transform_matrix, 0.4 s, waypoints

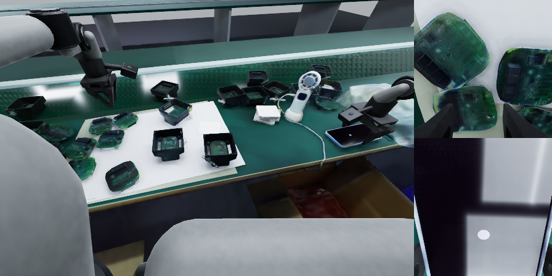R 471 -438 17, -1 0 -100, 97 25 -1, 78. L 523 373 119, 0 0 -100, -98 -18 0, 34. Base. Camera 63 62 418, 70 1 -72, 0 -100 -1
right matrix: -0.252 0.968 -0.008 0.471 0.968 0.252 0.002 -0.438 0.004 -0.007 -1.000 0.017; gripper: 0.078
left matrix: 0.185 -0.983 -0.003 0.523 -0.983 -0.185 0.000 0.373 0.000 0.003 -1.000 0.119; gripper: 0.034
base: 0.000 0.000 0.000

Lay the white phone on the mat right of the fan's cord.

right matrix: -0.252 0.968 -0.006 0.473 0.968 0.252 0.002 -0.438 0.004 -0.005 -1.000 0.017; gripper: 0.090
